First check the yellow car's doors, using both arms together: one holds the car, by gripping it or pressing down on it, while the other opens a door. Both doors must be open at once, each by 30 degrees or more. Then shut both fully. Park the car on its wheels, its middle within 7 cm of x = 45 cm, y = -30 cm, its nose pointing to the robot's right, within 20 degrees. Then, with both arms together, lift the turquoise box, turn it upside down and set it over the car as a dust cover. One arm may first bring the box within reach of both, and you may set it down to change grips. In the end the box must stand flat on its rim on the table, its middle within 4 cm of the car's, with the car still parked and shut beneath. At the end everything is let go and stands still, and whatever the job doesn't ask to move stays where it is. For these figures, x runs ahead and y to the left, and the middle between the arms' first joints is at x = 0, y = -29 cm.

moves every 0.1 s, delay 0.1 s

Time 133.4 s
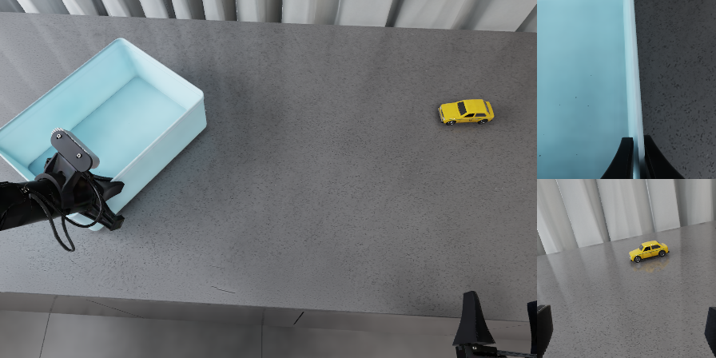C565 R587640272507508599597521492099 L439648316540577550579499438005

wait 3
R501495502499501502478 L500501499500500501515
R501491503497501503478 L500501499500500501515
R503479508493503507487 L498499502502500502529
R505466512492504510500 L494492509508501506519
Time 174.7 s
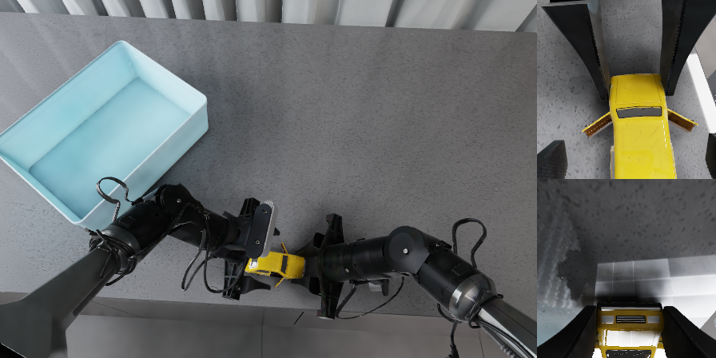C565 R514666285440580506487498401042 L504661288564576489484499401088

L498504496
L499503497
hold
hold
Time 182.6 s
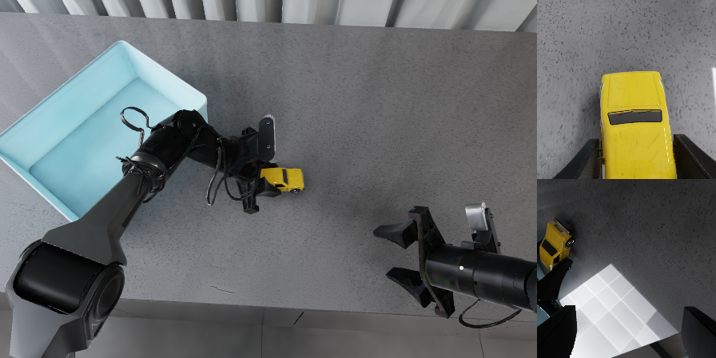C565 R547642288445575537537562431068 L506663327564577501509494401046

R518500500513491490500 L499490530503494499500
R522498500516490488500 L500492525503494500500
R522498500517489487500 L499493518504495500500
R521499499516489486500 L500494512504496499500
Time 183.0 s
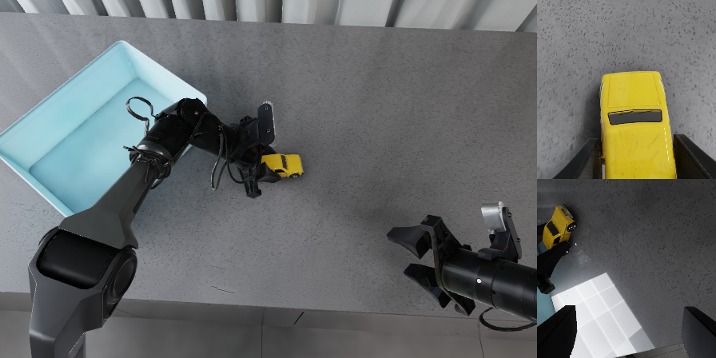C565 R552639287448573544550568446068 L506665334564577503513493401046

R521500499516489485500 L500496510505497499500
R521500499515489485500 L500498510505497499500
R520500499515489484500 L500499509505497499500
R519500499514490484500 L499500509504497500500
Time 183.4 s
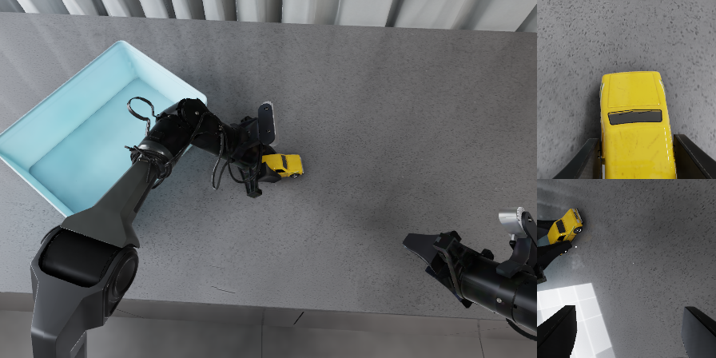C565 R558637286453571552566568467068 L506666334564577503513493401046

R518501498514490484500 L499501509504497500500
R518501498514490483500 L498500509504497500500
R517501498513490483500 L498500509504497501500
R516501498513490483500 L498501508504497501500
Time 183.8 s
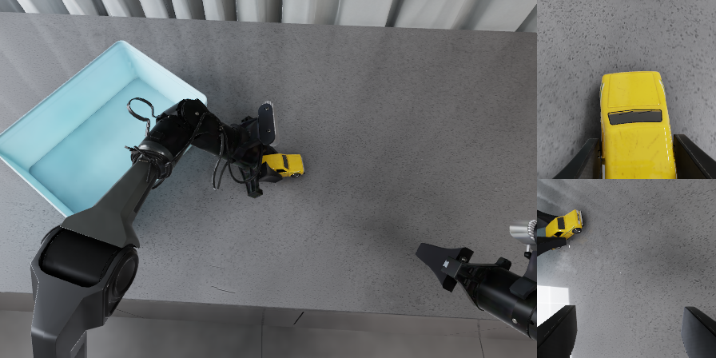C565 R563635284458569559580559488068 L507666334565576503513493401046

R516502498512490483500 L497501508504497501500
R515503498512490482500 L497501509504497501500
R513502498511490482500 L497501508504497501500
R512502498511490482500 L497501508504497501500
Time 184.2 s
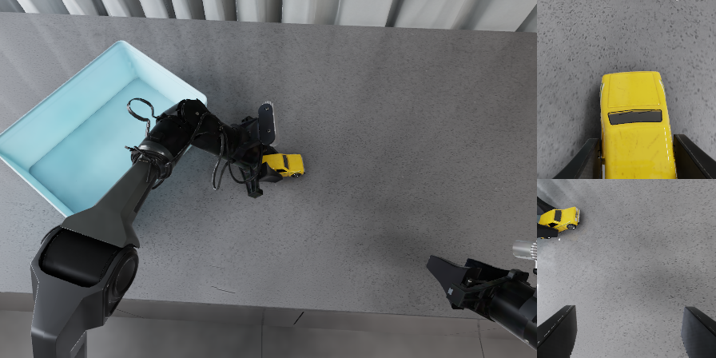C565 R567633282464567565590542507068 L507666334565576503513493401046

R512502499510491483500 L497501508503497501500
R510504501506494488500 L497501508503497501500
R509504501506494488500 L497501508503497501500
R509504501506494487500 L497501508503497501500
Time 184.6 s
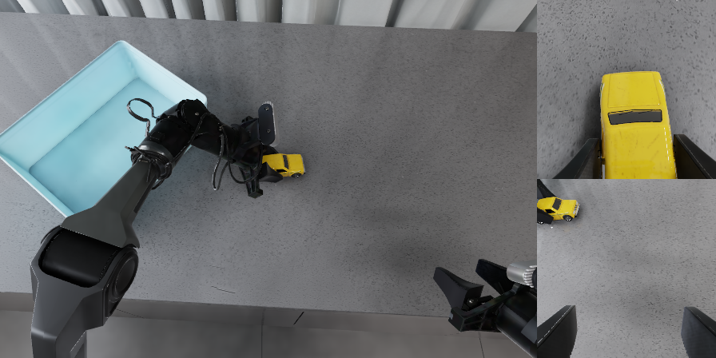C565 R569632280468565569595524522068 L507666334565576503513493401046

R509504502505495489500 L497500508503497501500
R509504502505495489500 L497501508503497501500
R508504502505495489500 L497501508503497501500
R507504502504496491500 L497501508503497501500
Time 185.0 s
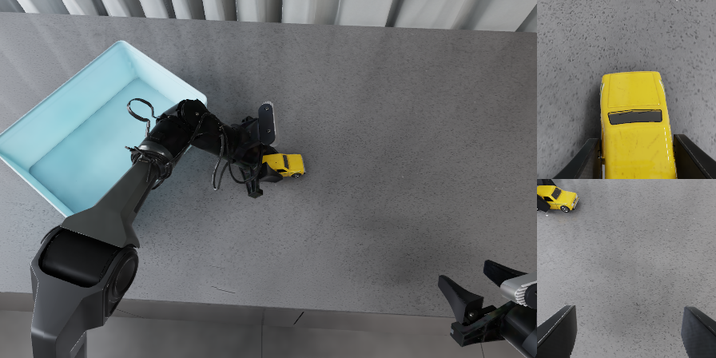C565 R570631278471563572595508531068 L507666334565576503513493401046

R506504503502498494500 L497500508503497501500
R506505505500500497500 L497501508503497501500
R506505506 L497501508503497501500
R506506507 L497501508503497501500
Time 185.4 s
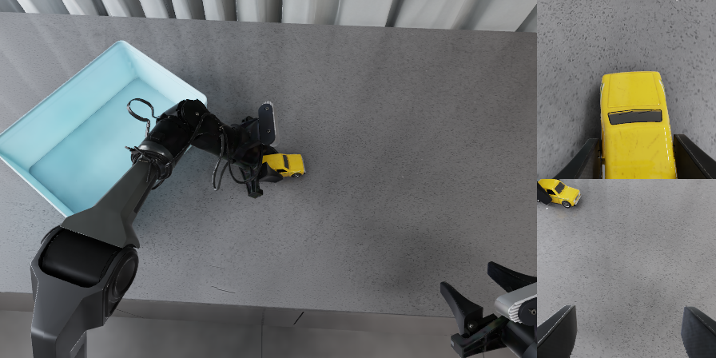C565 R570631277472561574593499536068 L507666334565576503513493401046

R506505507 L497500508503497501500
R505505507 L497501508503497501500
R505505507 L497501508503497501500
R504503506 L497500508503497501500
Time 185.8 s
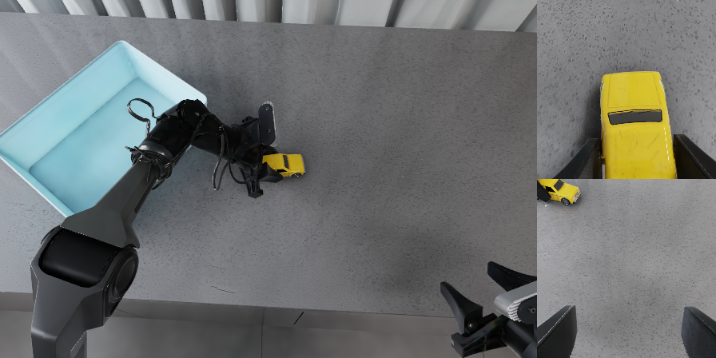C565 R571631277472562573593499536068 L507666334565576503513493401046

R503501504 L497500508503497501500
R502500502 L497501508503497501500
L497501508503497501500
L497500508503497501500
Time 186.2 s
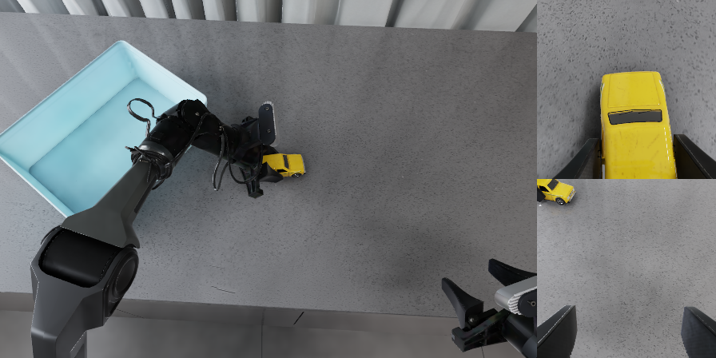C565 R572632279473563573594500535068 L507666334565576503513493401046

L497500508503497501500
L496500508503497501500
L496500508503497501500
L497500507503497501500
L496500508503497501500
L497501508503497501500
L497501507503497501500
L497500507503497501500
L496500508503497501515
L496500508503497501515
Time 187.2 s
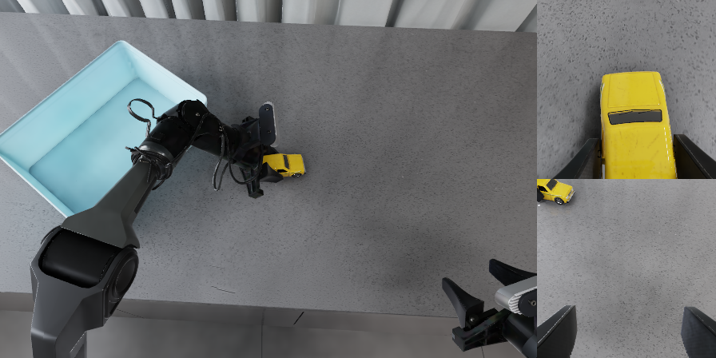C565 R572632279473563573594500535068 L507666334565576504513494401046

L497499507503497501509
L499494502
L500495501
L500495501
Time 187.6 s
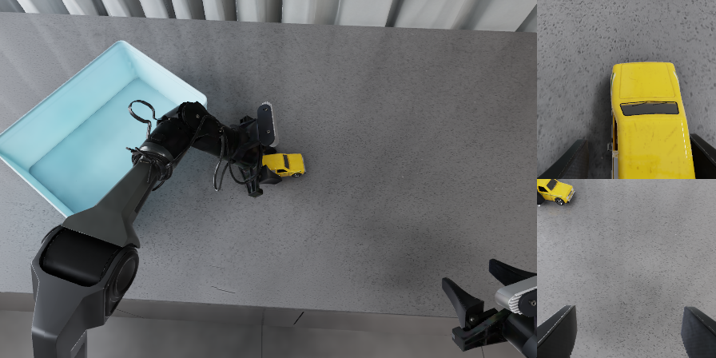C565 R572632279473563573594500535068 L506668336564576506515496401060

L500494501501500500511
L499492500500500500511
L498486499500500500506
L497480498
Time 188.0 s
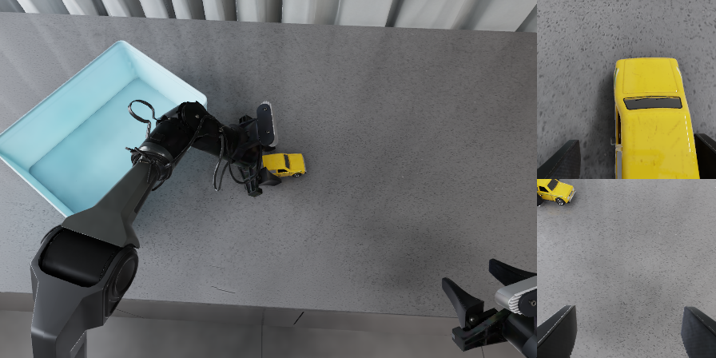C565 R572632279473563573594500535068 L506668336563577507516496401071

L493469497500499499495
L489461494499498500495
L482456491498493501500
L477456489498489503500
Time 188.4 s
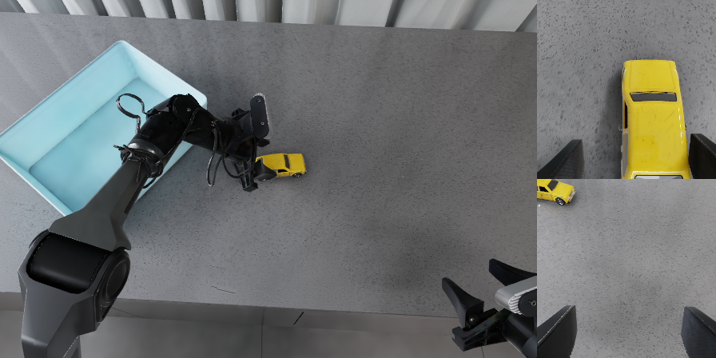C565 R572632279473563573594500535068 L502660337562578510520497402067

L471460485496484504500
L467465482495481505500
L464470481495479505500
L463472482495478505500
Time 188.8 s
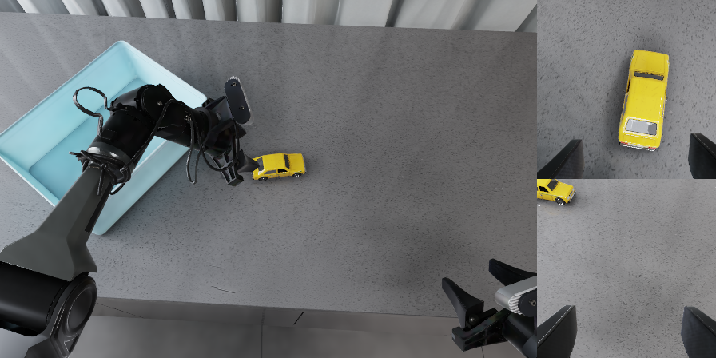C565 R572632279473563573594500535068 L492647333555581519537496407066

L464476483497477504500
L464479485497476504500
L475487492499483503500
L475489494499483503500
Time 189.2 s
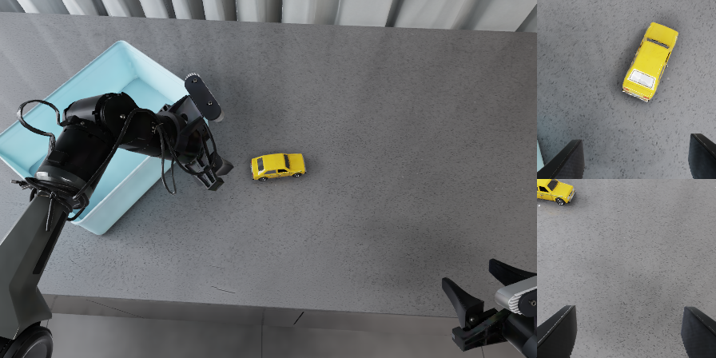C565 R572632279473563573594500535068 L481637326545585528559495419066

L471490493500481503500
L465489491500477503500
L463488491501475503500
L462490493501475503500
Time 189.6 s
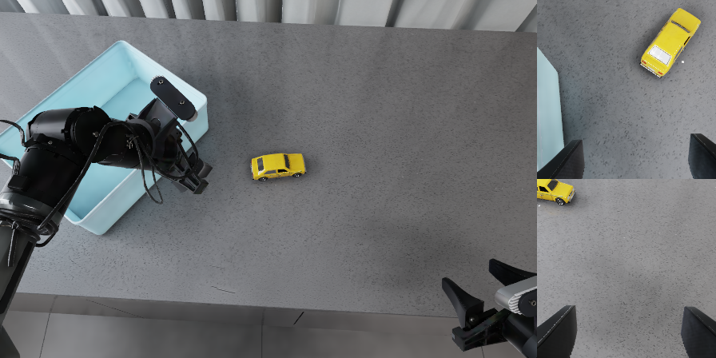C565 R572632279473563573594500535068 L471632321536587535575496434066

L462492494501475503500
L462494495502474502500
L462496496502474502500
L462497498503474502500
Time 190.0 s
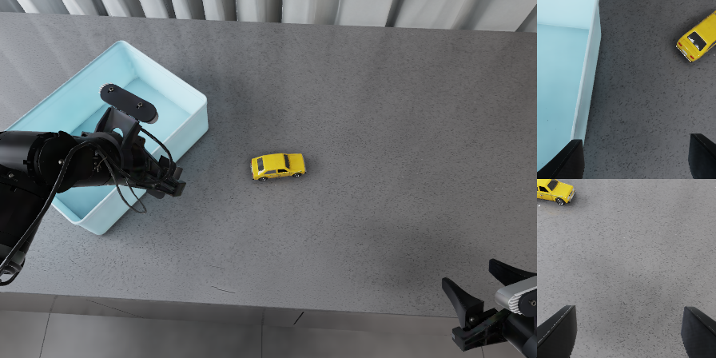C565 R572632279473563573594500535068 L460628316523587544590498457066

L462499499503475503500
L462500500503475503500
L462501501503475503500
L462502503504475503500
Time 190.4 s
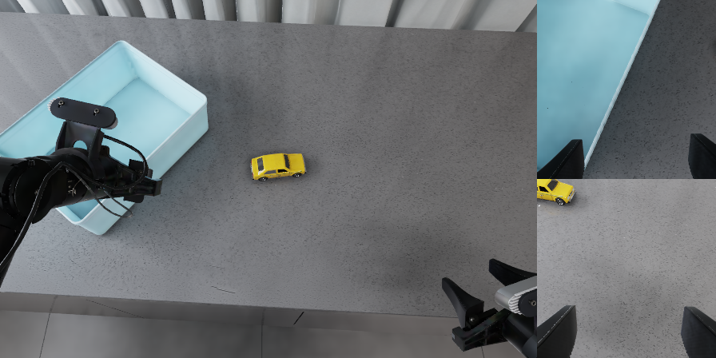C565 R572632279473563573594500535068 L451626312512587549598498480066

L461503504504475504500
L461504506504476504500
L461505507504476504500
L461506508504476504500
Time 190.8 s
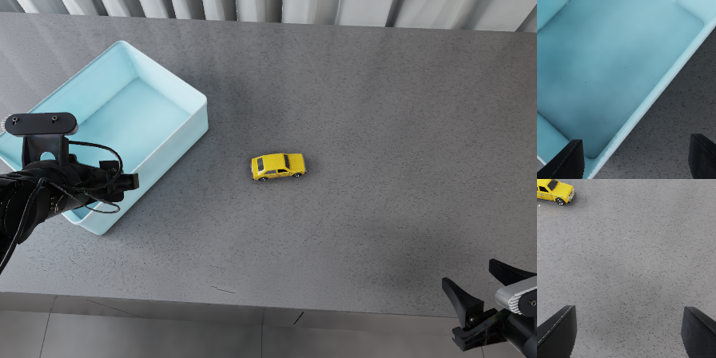C565 R572632279473563573594500535068 L439625309496585552599497512066

L461507508504476505500
L460509509504476506500
L460510510504476506500
L460512512503476507500
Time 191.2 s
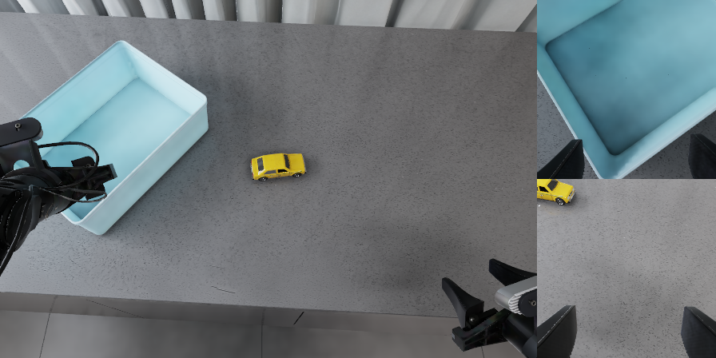C565 R572632279473563573594500535068 L429627308482584551592496539066

L460513513503477508500
L461517515502479509500
L464519516500481509500
L468518516500485509500
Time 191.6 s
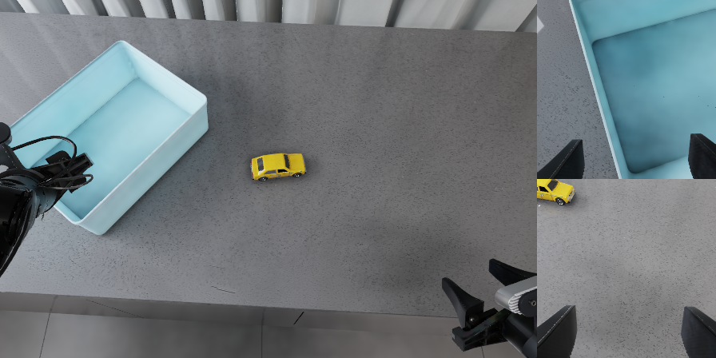C565 R572632279473563573594500535068 L420629308469582548579495561066

L473516515499489509500
L476514514499492509500
L479513513498494509500
L480512512497495509500
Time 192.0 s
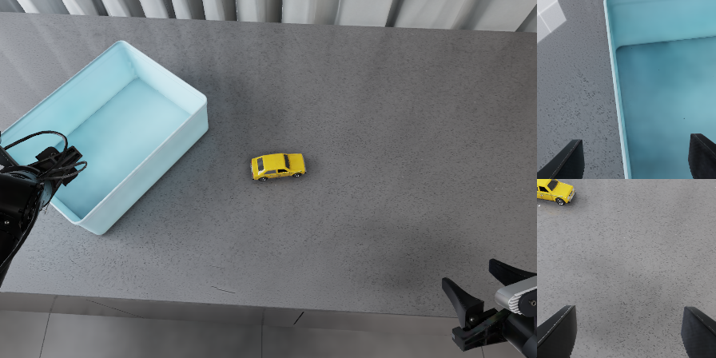C565 R572632279473563573594500535068 L413633310460581543567494574066

L481511511497496509500
L482511511497496509500
L482510511497497509500
L483509511497498510500
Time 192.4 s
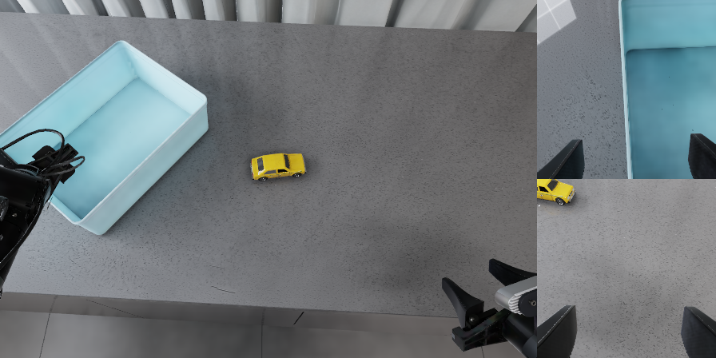C565 R572632279473563573594500535068 L411635311457581540562494578066

L485507510497499509500
L487505509497501509500
L489505509497502509500
L489505509496502509500
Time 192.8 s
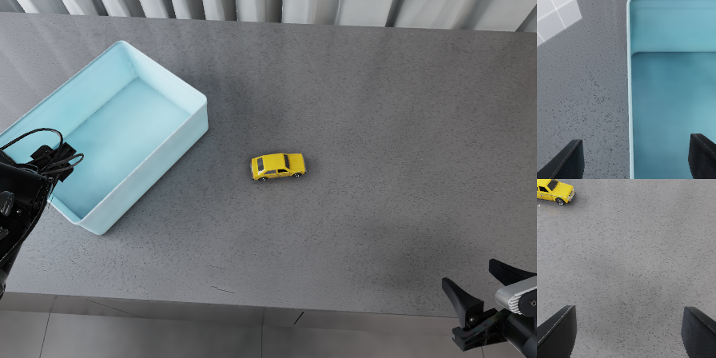C565 R572632279473563573594500535068 L409636311455580539559494581066

L489505509496502509500
L491502507497502508500
L493498505499502506500
L495496503500501504500
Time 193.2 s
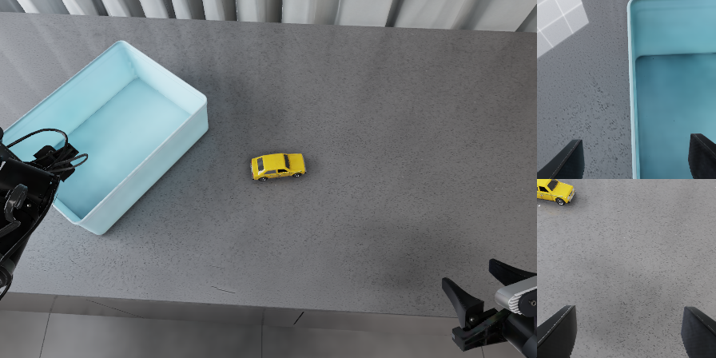C565 R572632279473563573594500535068 L408638312451580536560500580066

L497496502
L499498501
hold
hold
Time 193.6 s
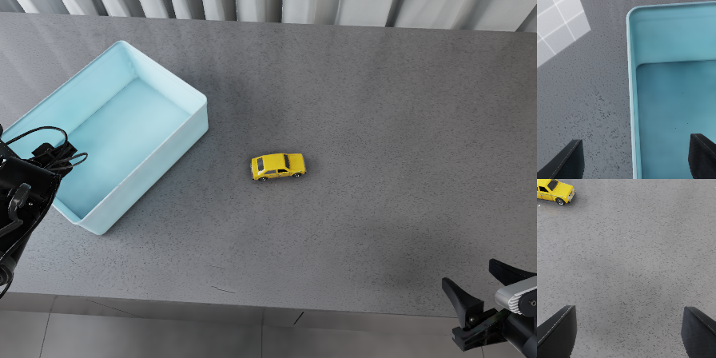C565 R572632279473563573594500535068 L406638313449578537560502580066

hold
L498503500
L497506502
L495513504
L493517506
L493517504
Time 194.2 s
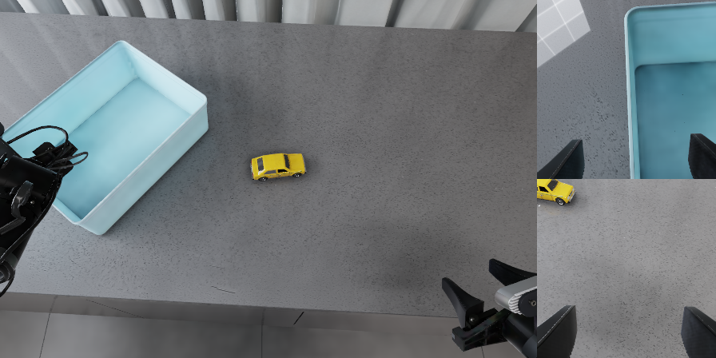C565 R572632279473563573594500535068 L406639315449578537560501580066

L494516502
L495515502500501500500
L496513501
L496512501
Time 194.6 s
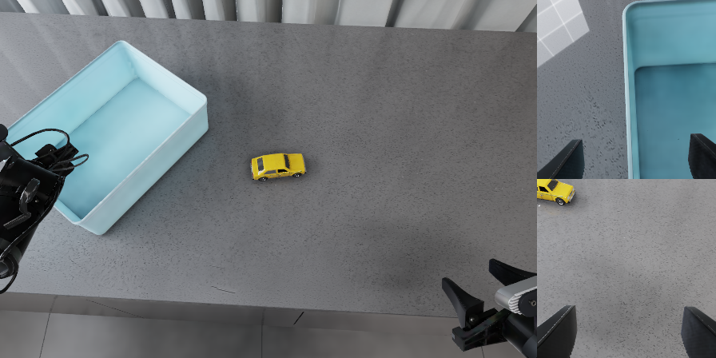C565 R572632279473563573594500535068 L404643316449577538561501579066

L496511500
L496511500
L497511500
L498510499
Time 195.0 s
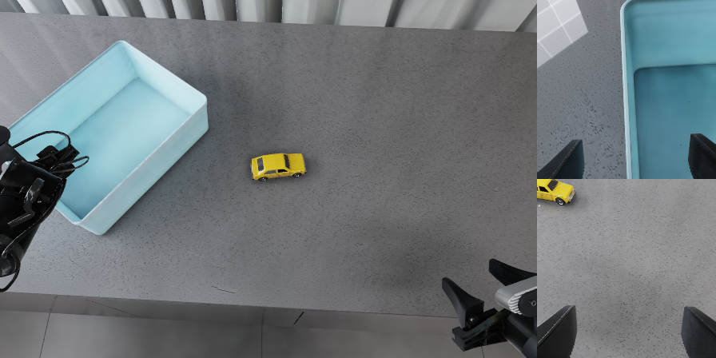C565 R572632279473563573594500535068 L402646317449577538561501579066

L498507498499500499468
L499504497499500499468
L499503497499500499482
L500503497
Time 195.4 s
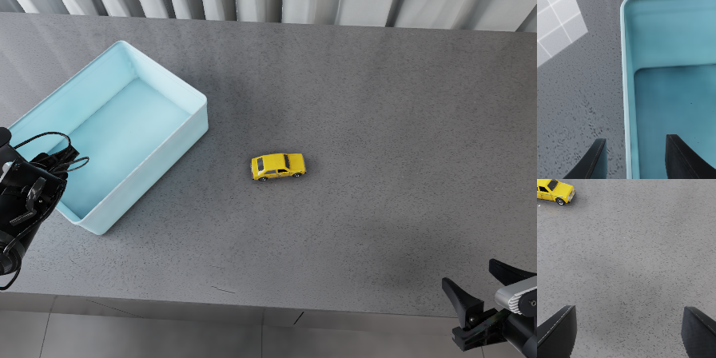C565 R572632279473563573594500535068 L402647318449577538561501579036

L501503497
L501503497
L501502498
L501501499500500500465
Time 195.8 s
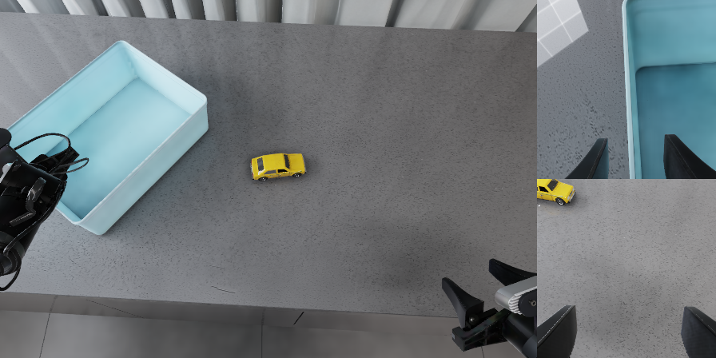C565 R572632279473563573594500535068 L402648317449577538561501579035

L501500499500500500465
L501500500500500500479
hold
hold
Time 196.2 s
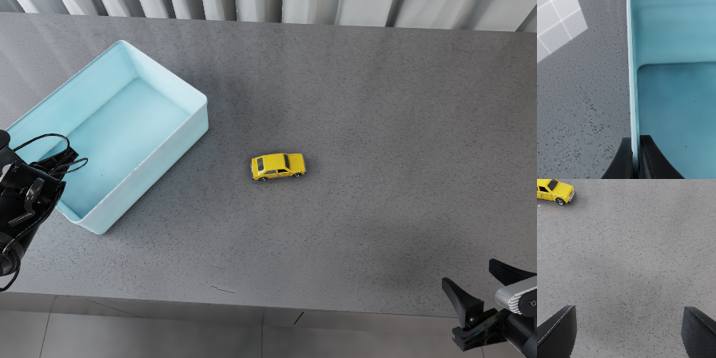C565 R572632279473563573594500535068 L402648317450578538560500580005

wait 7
R499502501499499501494 L499499496499503501496
R497505502498498502494 L497499492499504501496
R495511503496497505488 L495499484499508501496
R493517504494496507488 L493501477499511500496
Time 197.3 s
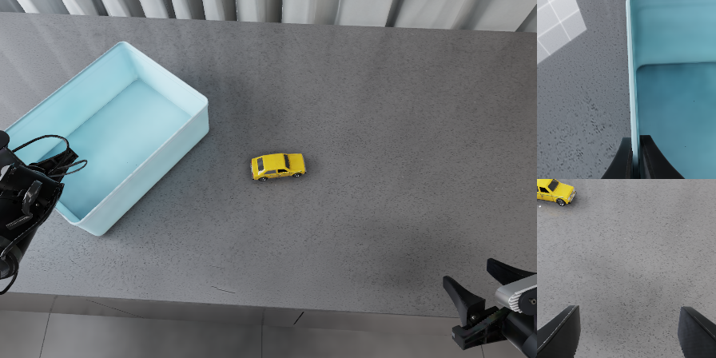C565 R572633279472563573594501535061 L402648316450578539562500579005

R490523505493495511488 L491502470499515500496
R487527506492494514488 L491503466499518500496
R484528505491494516488 L493504466499520501496
R482528504491493518488 L495504468499521501496
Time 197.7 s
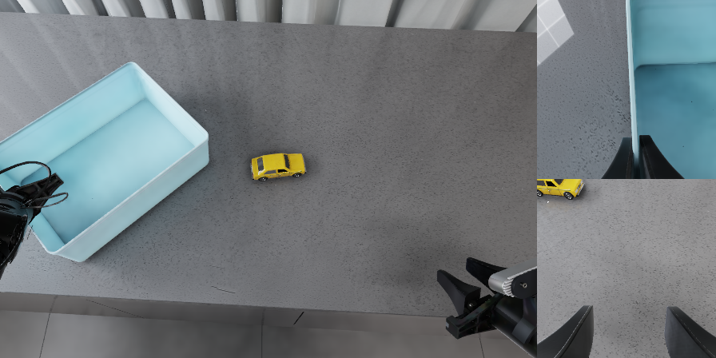C565 R570640282463564567592514537044 L398647306457578546573499569004

R479526501491492518488 L499505474499522500496
R477525499491492518488 L502504479500523500496
R475520495492492516488 L506505486501524500496
R475516493493491515488 L509504491501524500496
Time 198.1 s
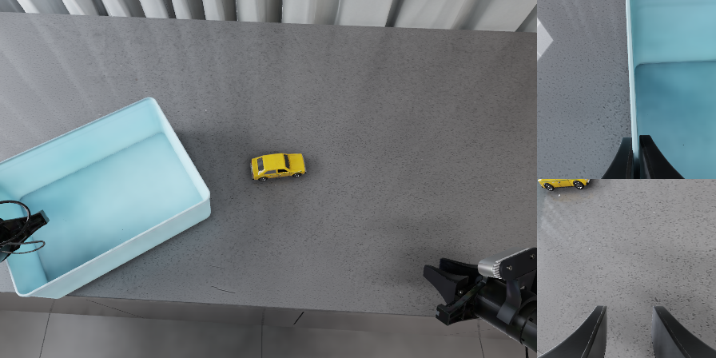C565 R567651284451564559587533538026 L397647295469579553586500551005

R477510492495492512488 L512503497502523500496
R478505491497492510489 L513501501503522500496
R480499490498493508491 L517501505503520499496
R483497490499493506493 L519500508503519499496
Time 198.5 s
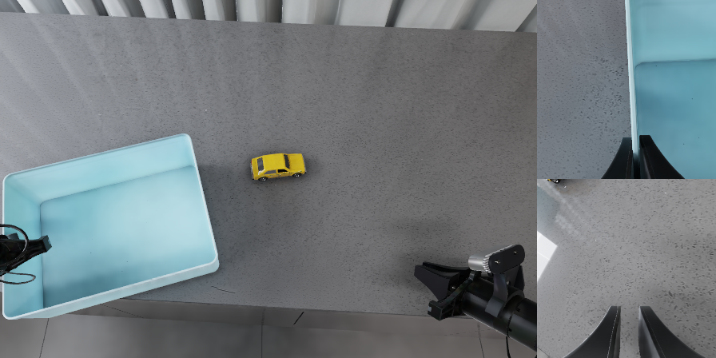C565 R564656285444562555583542537009 L401648292485579559597499526005

R485495491500493506495 L525499509503516499496
R486495491500494505500 L529499509503513499496
R486494490500494505500 L536499509503509498496
R485494490499494505500 L542500509503506498496
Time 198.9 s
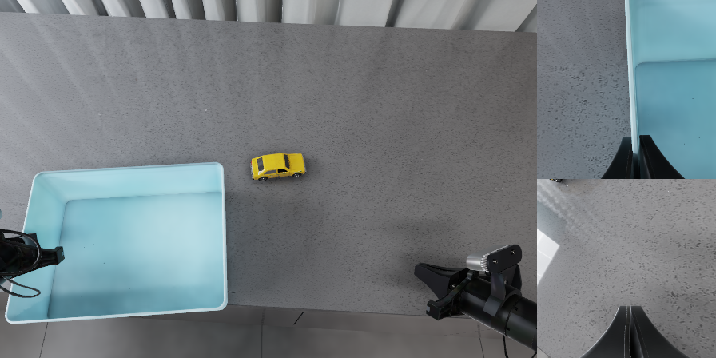C565 R563656285443562554582542537000 L409648293496579561600500506005

R486494491500494505500 L530500508503502497496
R488494492500495505500 L529499507504498497496
R492495494500496503500 L532499508504497498496
R496497497 L530499508504496497496
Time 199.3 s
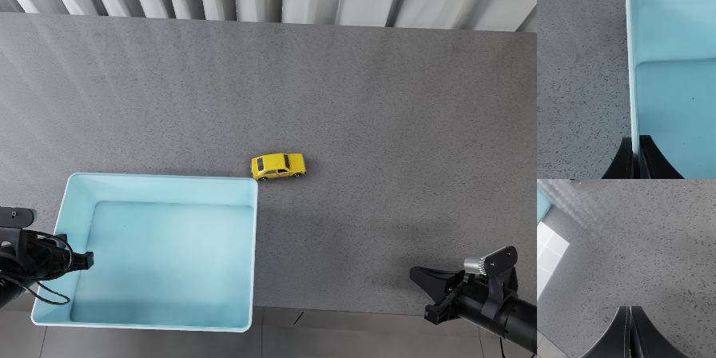C565 R561656283439560552579546540000 L422648292501580560600500499005

R498499499 L531499509504495497496
L535500510504495497496
L532500510504496497496
L534500510504496497496
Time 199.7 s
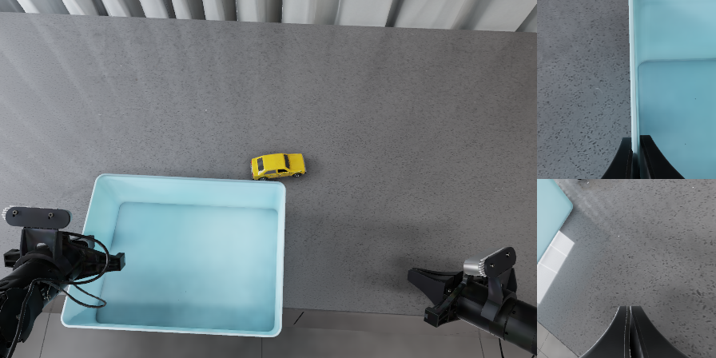C565 R560655283438560551578546541000 L433648292499580560600501500005

L538499511504497497496
L535499511504498496496
L538500511503497496496
L542500512502497496496
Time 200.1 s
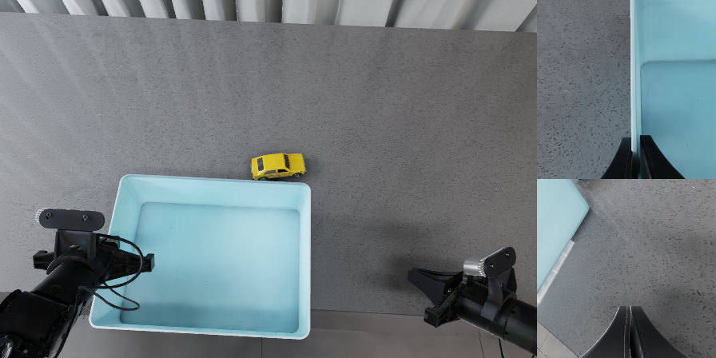C565 R560655283438560551578546541000 L443648292497579561600503501005

L538500512502497495496
L537499512502496495495
L535500511502496495495
L533501510501495495495
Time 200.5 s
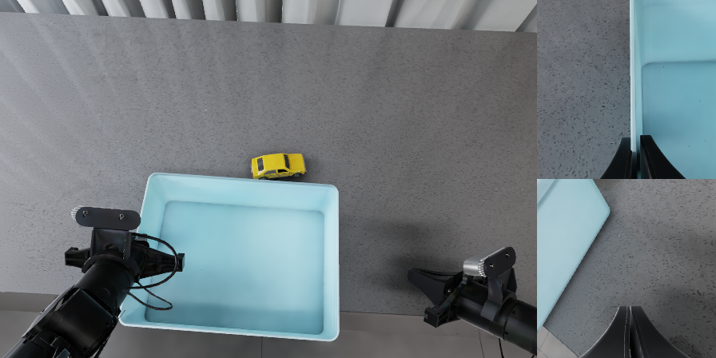C565 R560655283438560551578546542000 L454647293497578562600505498005

L524501509501494494495
L520501508500494495495
L517502507500494495495
L515502507500493495495
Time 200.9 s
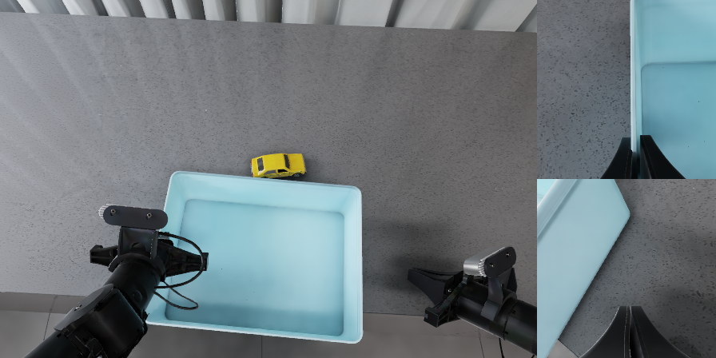C565 R560655283438560551578546542000 L462647294499578563600504497005

L512502507500493495496
L510503507500493496496
L507503507500493496496
L507503507500493497496
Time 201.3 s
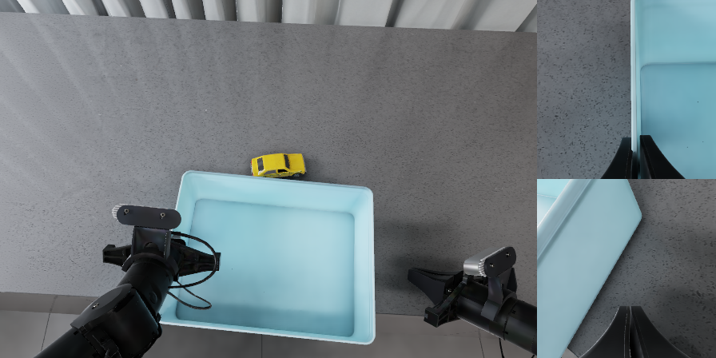C565 R560655283438560551578546542000 L466647294500578563600503496005

L506503507500493497496
L506503507499493497496
L504503506499492497496
L501503506499492497496
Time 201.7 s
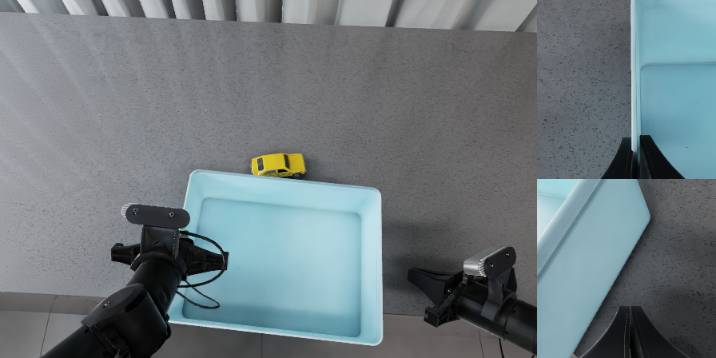C565 R560655283438560551578546542000 L469647294501577564600503496005

L499504505499492497496
L498504506500492497496
L497504506500492497496
L497504506499492497496
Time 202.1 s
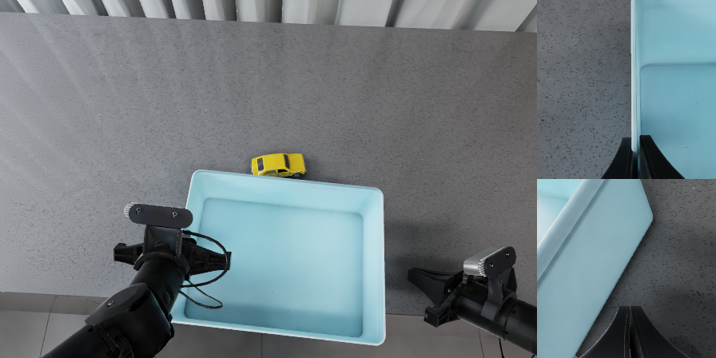C565 R560655283438560551578546542000 L470647294500577563600503496005

L497503505499492497496
L496503505500493497496
L496503505500492497496
L496503505500492496496
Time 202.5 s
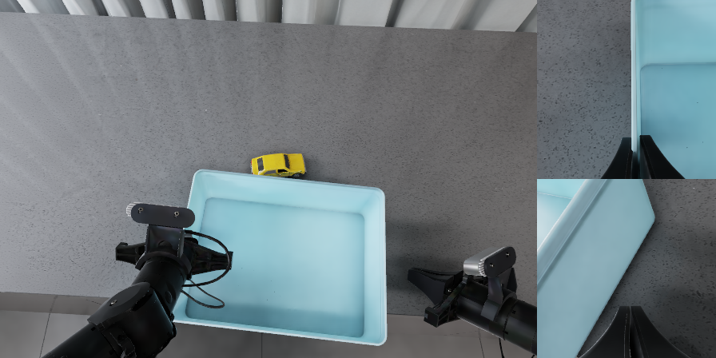C565 R560655283438560551578546542000 L470647294500577563600503495005

L495503505500492496516
L495504504499492497516
L496503504500493497531
L501502501500497497521
